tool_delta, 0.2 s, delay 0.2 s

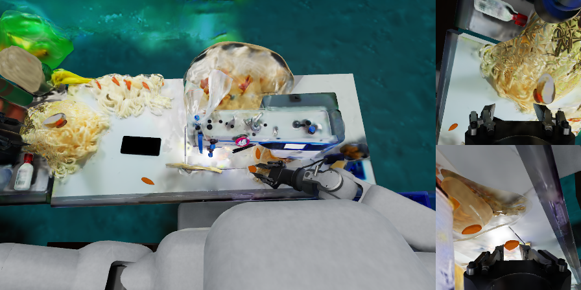R 126 883 171, -66 69 31, -42 0 -91, 25. L -590 735 249, 32 94 13, -37 0 93, 64. Camera 945, 0 96 28, 100 0 0

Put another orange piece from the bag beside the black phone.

R471532530493501493489 L500500500500500500501
